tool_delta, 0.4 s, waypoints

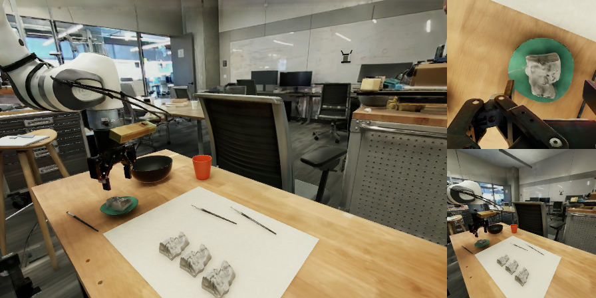R -316 290 588, 0 100 0, -36 0 -93, 72. Camera 387, -1 31 95, 100 2 0

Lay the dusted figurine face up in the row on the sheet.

R500502563500500499499
